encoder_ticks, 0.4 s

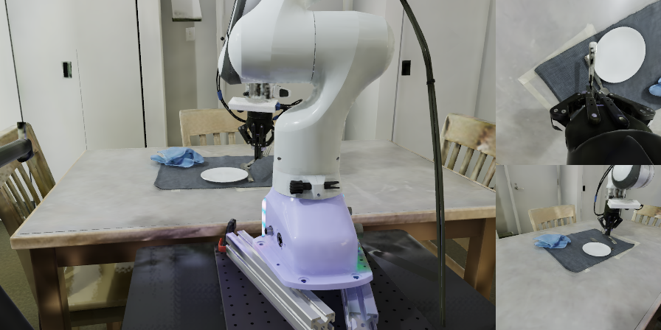R joints -9 26 7 -125 -3 152 29, 557 -17 68, 0 2 -100, 50 86 2, 8. Camera -677 201 401, 95 -14 -28, -15 -99 0
1941,2342,2127,621,2009,3773,2376,8

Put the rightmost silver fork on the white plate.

2030,2351,2156,601,1939,3801,2362,0
